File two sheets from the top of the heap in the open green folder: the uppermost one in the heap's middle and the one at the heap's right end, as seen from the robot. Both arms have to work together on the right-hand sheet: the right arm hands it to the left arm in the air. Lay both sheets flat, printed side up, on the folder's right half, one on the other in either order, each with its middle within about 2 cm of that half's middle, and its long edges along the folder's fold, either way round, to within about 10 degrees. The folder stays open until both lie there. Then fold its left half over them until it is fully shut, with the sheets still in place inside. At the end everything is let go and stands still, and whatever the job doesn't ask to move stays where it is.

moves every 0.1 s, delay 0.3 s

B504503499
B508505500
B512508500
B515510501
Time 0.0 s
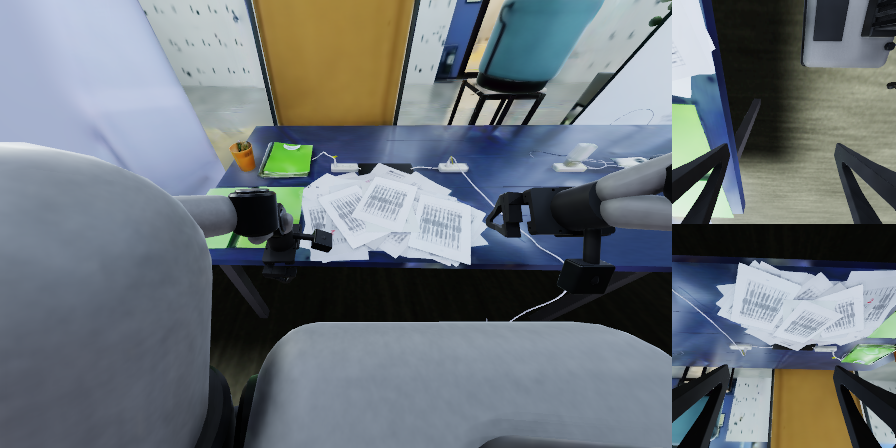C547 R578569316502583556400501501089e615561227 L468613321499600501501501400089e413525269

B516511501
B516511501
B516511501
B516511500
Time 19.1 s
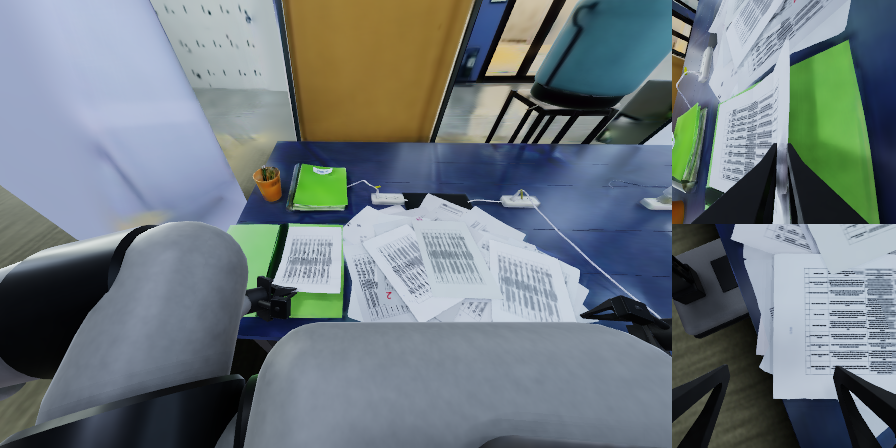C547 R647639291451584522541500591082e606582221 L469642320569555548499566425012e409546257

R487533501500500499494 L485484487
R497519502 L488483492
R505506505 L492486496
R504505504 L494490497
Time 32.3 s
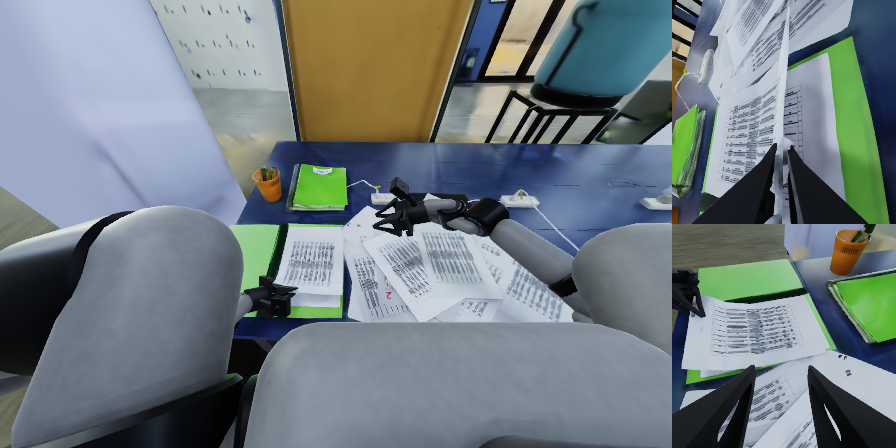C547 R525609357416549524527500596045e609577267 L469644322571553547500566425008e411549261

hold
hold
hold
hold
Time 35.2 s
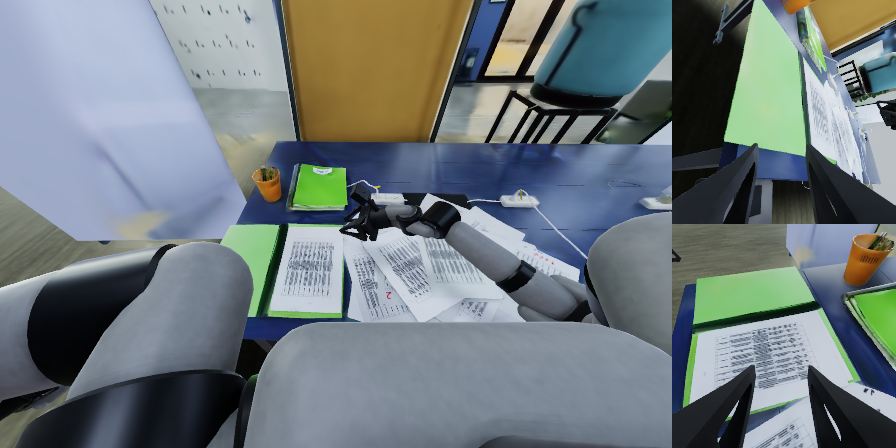C547 R501612355417550524527500596045e597585275 L382641302547534581553416504040e408547253

R496499500 L494514499494491493500
L497509500497495496500
L498505500
L499503499
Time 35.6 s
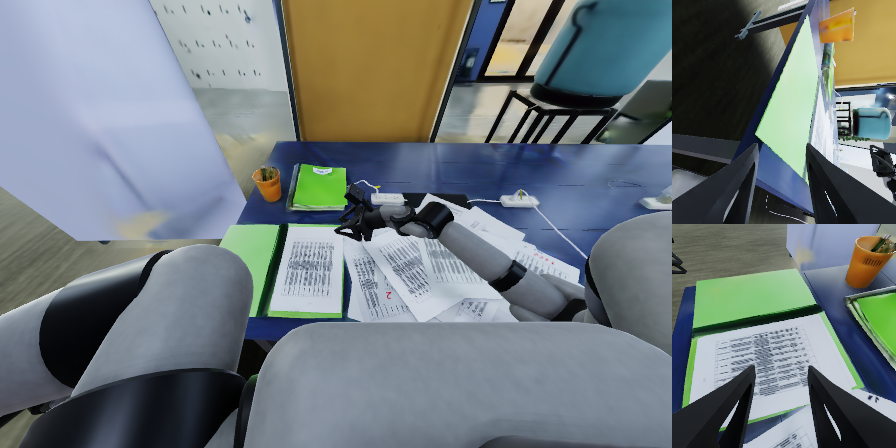C547 R498612355416549524527500596045e595586276 L378649302537537585531409526040e409557253

L499503498
L499503498
L499503498
L500502499
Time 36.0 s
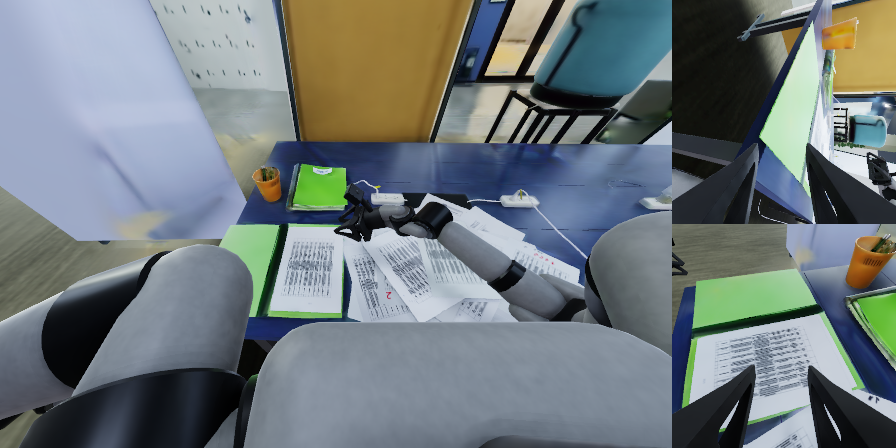C547 R498612355416549524527500596045e595586276 L377650302535537586528408528040e410559254

hold
hold
hold
L504507508
L508515517
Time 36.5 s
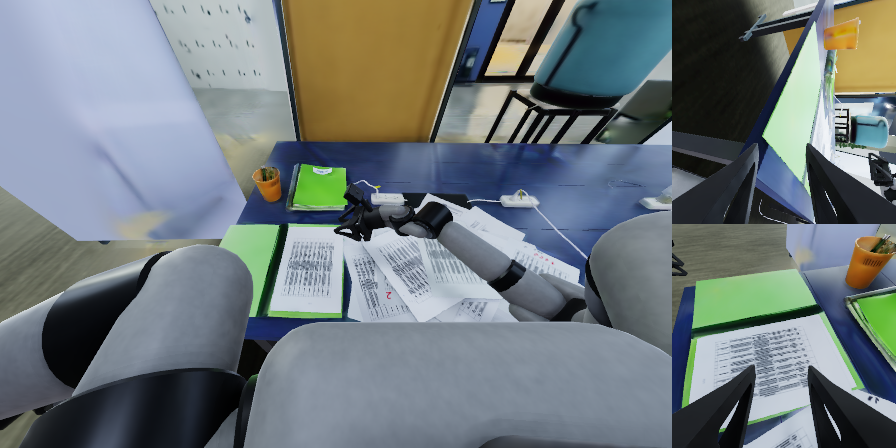C547 R498612356416550524528500596045e595586276 L377651302535537586528408528040e410559254

L513519523500500500500
L513518524
L510511519
L508506514
L506501508
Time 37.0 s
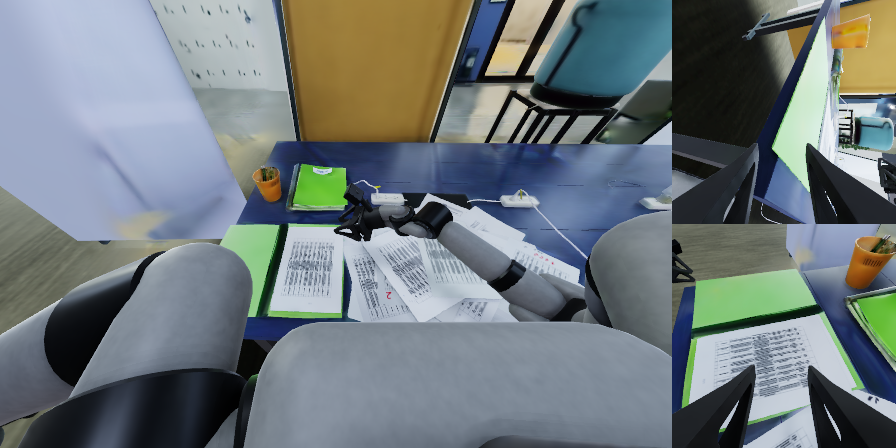C547 R498612356416550524528500596045e595586276 L380658307535539585529409530040e411564255

L505498507
L503493505
L500489504
L500485504
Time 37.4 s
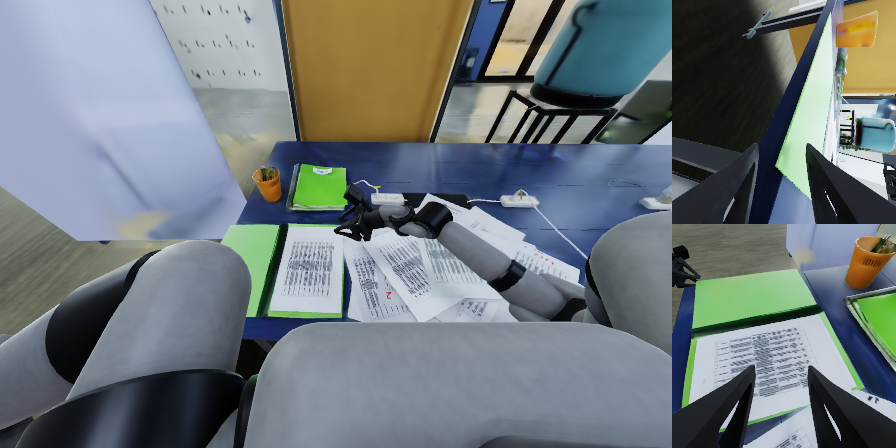C547 R498612356416550524528500596045e595586276 L383661311535539585528409530040e412566256

L500483504
L501479504501503502500
L502476504502505504500
R497499500 L505466505503506505500
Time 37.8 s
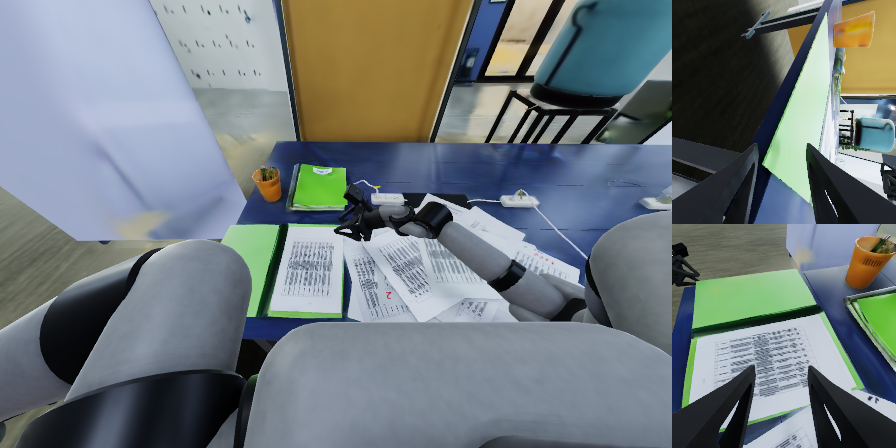C547 R498612356416550524528500596045e595586276 L384657311535539585528409531040e411561255

R493499500 L505458504503507506500
R483498500 L508450504503508507500
R476497501499499500500 L510445504503508508500
R467494500 L518445503503509508500
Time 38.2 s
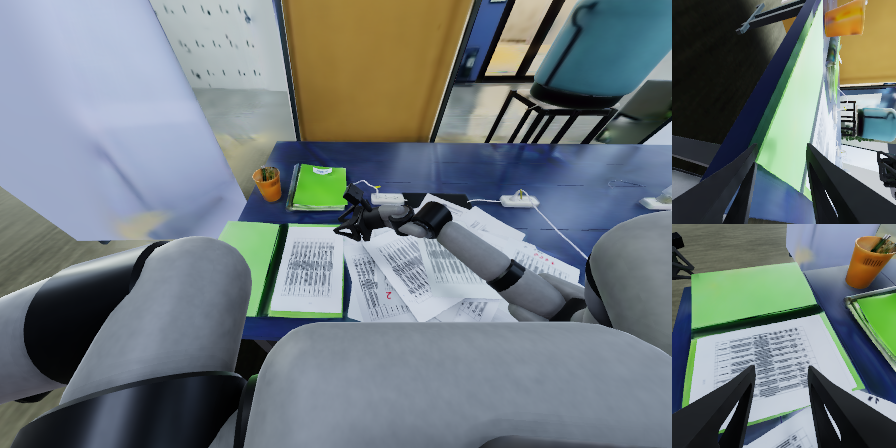C547 R497612355417550524528500596045e594586277 L387649311539540583534410527040e409550255

R463492503 L522445503504510509500
R455491501 L529448502504510509500
R452492501 L533451501504510509500
R452491501 L537457501504510508500
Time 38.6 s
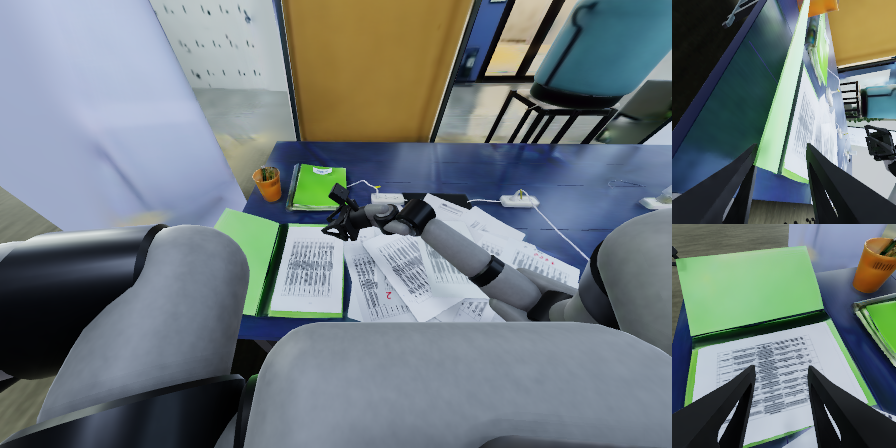C547 R487612355417551523527501596045e587587281 L394630311546542579545413520040e409529253

R454490502 L538461501504509507500
R460491502 L543467499504509507500
R463492501 L547470499504510507500
R473494501 L553477498504510508500
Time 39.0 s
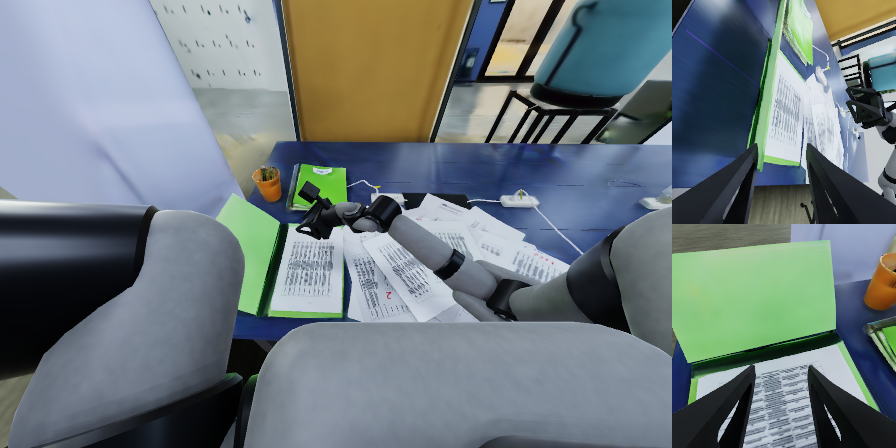C547 R469610355417551523527501596045e574589287 L409613311552544573556418509040e414510248

R478495500 L556481499505511508500e512484479
R490497501 L556489498504508505500e507493483
R498499501 L554492502504506504500
R513502500 L548496502503503501500
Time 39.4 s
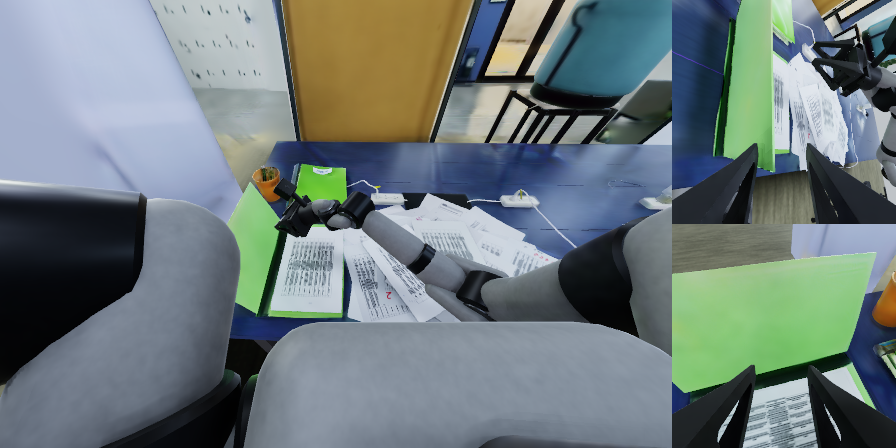C547 R456608356416550523527501596045e564589291 L430604310558546567565424497040e419500242

R524504500 L538499501
R535510498e526507485 L526501500
R540513499e529508482 L524501500e496508494
R543521496 L501498496e501502488
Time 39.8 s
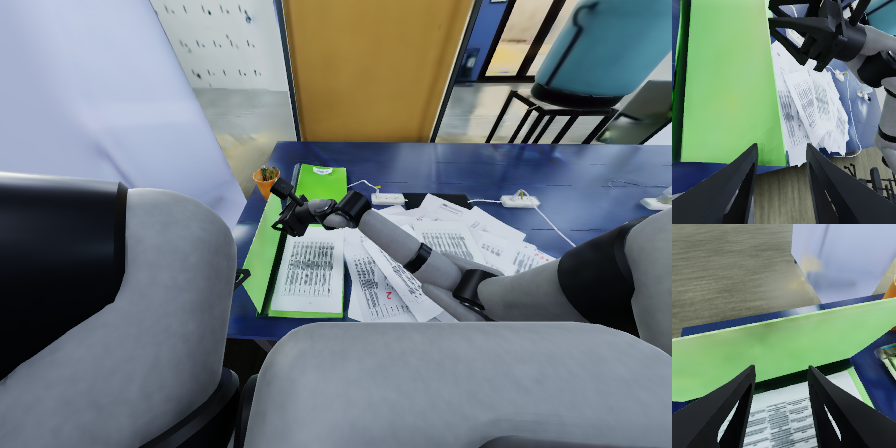C547 R456608356417550523527500596045e564589291 L450602310560547565568427490040e421498238

R546528496 L482490497
R547535496 L464485494
R547540495 L460485489
R542548494 L466487492
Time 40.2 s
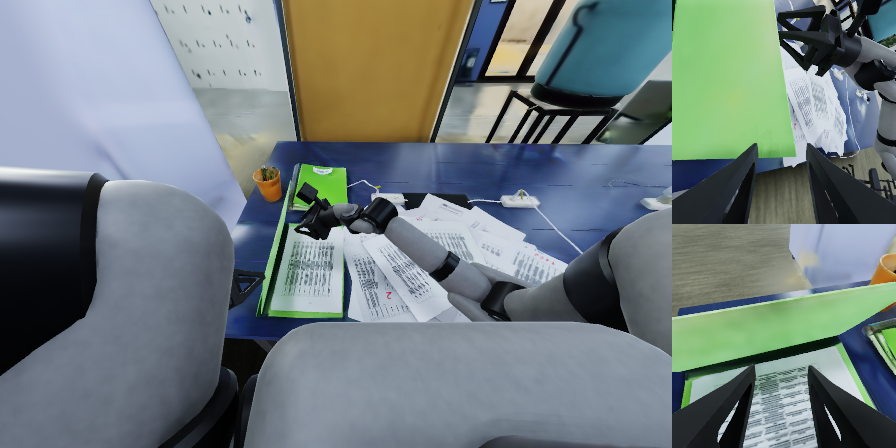C547 R472613357417551524527499596045e575591285 L455602308561546565567427490040e421500236

R539552495 L477491494
R531554494 L490494498
R525552494 L496496501e501501493
R516544495 L499497502e500502493
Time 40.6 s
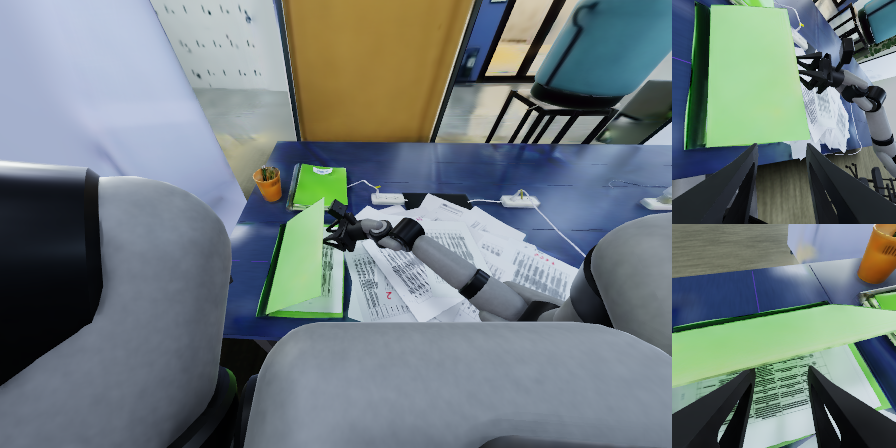C547 R490628357417550524527499596045e585592277 L442598304560547565568428490040e424495232

R510538497e489512490 L501498502
R503525498e487511493 L502499501
R499518498
R505509496
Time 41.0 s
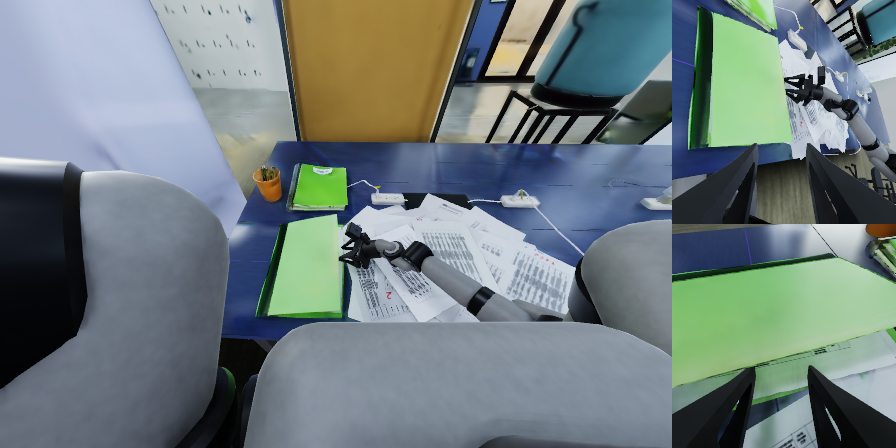C547 R501649356418552523527500596045e586594272 L440597304560546565568427489040e425495231

R512502495
R520497493
R526496491
R532489488
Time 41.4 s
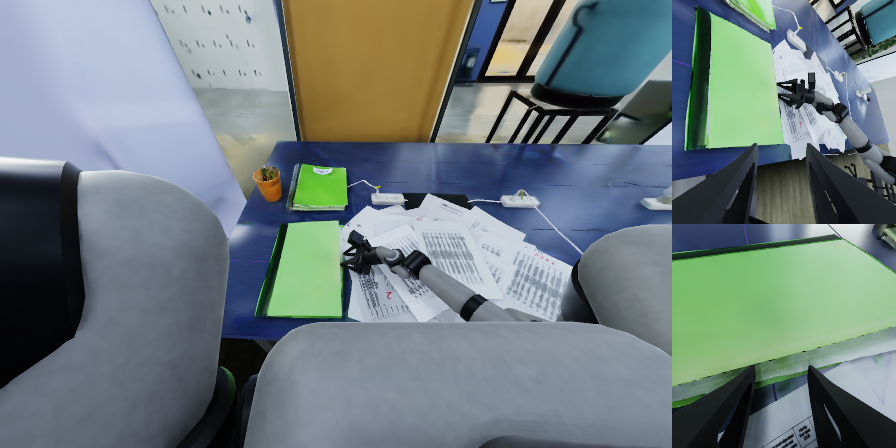C547 R502656355417551523527500596045e584597271 L440597304560546565568427489040e425495231

R535482485
R532476487
R528476488
R517482489e517491486
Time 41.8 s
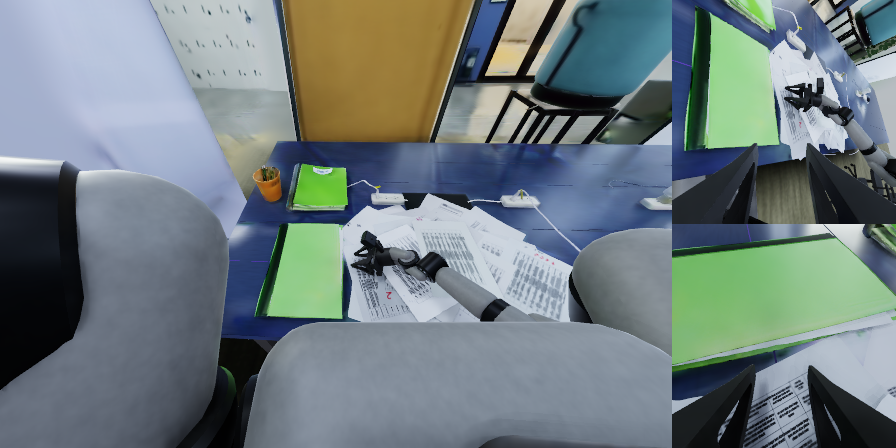C547 R513652353417550524527500596045e591594267 L440597304560546565568427489040e425495231

R511489492e510496489
R504498493
R498499493
R499501496
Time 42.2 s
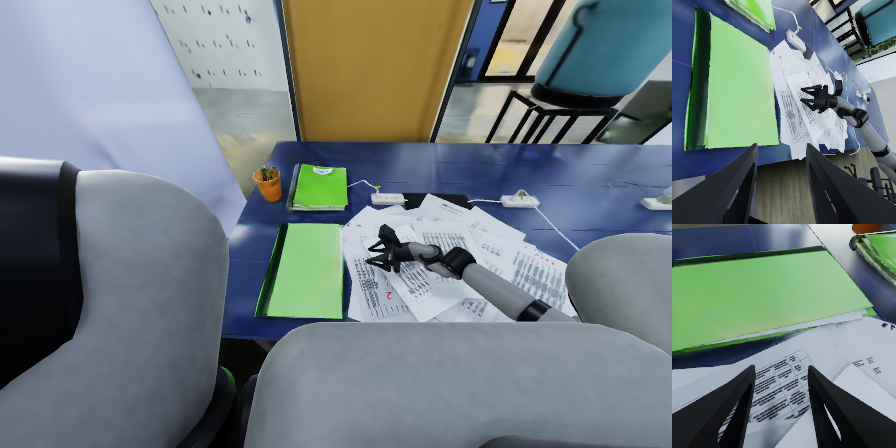C547 R523643351417551524527498596045e601588262 L440597304560546565568427489040e425495231

R499501496
R498500496
R498500496
R499500497
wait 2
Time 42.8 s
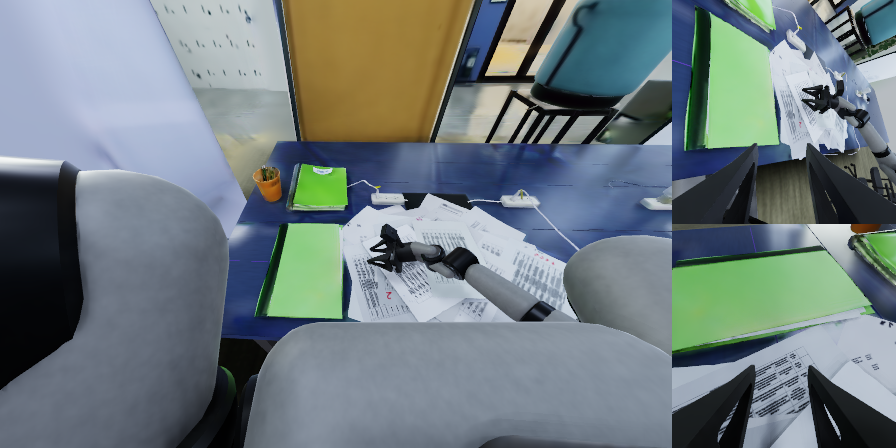C547 R523642350417550524527499596045e601588261 L440597304560546565568427489040e425495231

hold
hold
hold
hold
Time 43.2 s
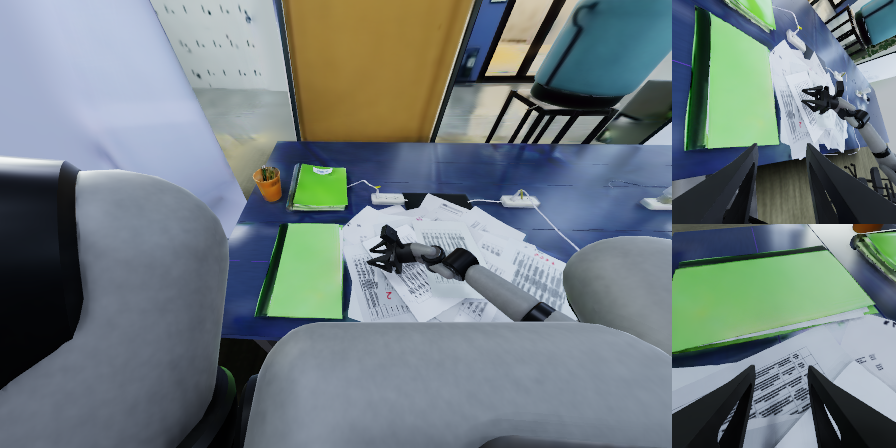C547 R523642349417550523527500596045e601588261 L440597304560546565568427489040e425495231

hold
hold
hold
hold
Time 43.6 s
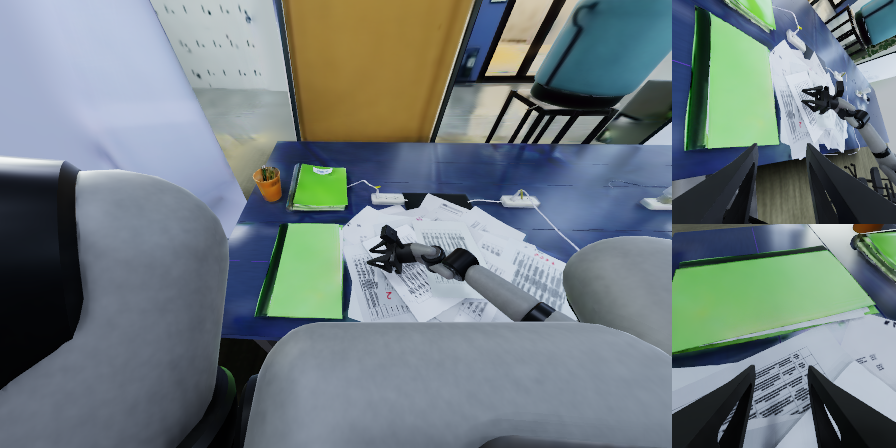C547 R523643349417550523527500596045e601588261 L440597304560546565568427489040e425495231

hold
hold
hold
hold
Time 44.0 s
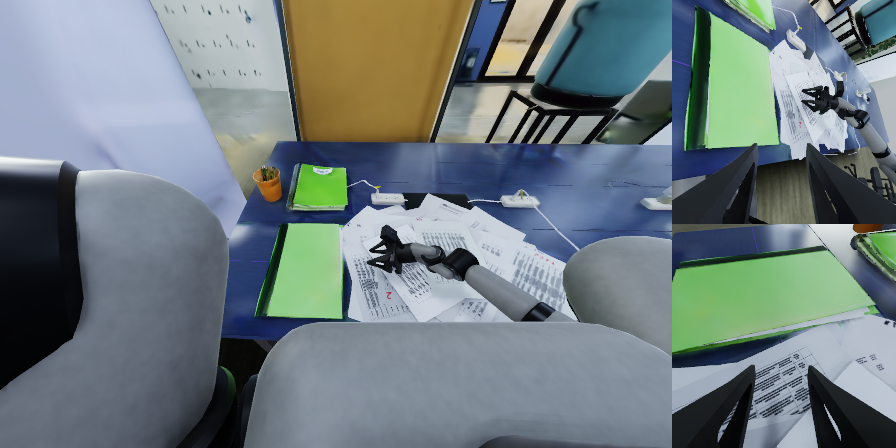C547 R523643349417550523527500596045e601588261 L440597304560546565568427489040e425495231

done
